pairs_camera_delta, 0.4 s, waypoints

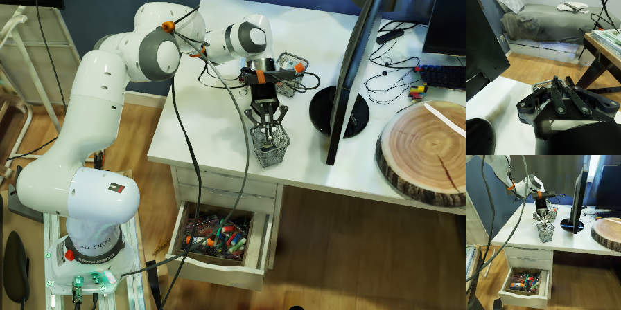R 103 -52 1654, 12 99 -3, -99 11 -7, 9. Camera 1476, 0 -56 -83

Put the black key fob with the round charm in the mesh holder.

position x=+1 y=+7 z=+21 rotation rx=+0.6 ry=-0.2 rz=+0.7 grip=-9
